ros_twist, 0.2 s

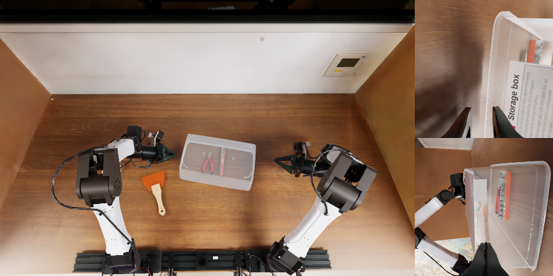R 345 -293 103, 31 93 -19, -3 -19 -98, 0. L 405 135 22, 11 -84 -53, -1 -54 84, 18. Camera 26 -8 896, 47 -1 -88, -1 -100 1

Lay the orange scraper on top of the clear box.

right_twist: {linear: {x: 0.000, y: 0.000, z: 0.000}, angular: {x: 0.00, y: 0.00, z: 0.00}}
right_gripper: {position: 0.000}
left_twist: {linear: {x: 0.002, y: 0.018, z: 0.032}, angular: {x: 0.13, y: 0.07, z: 0.00}}
left_gripper: {position: 0.018}
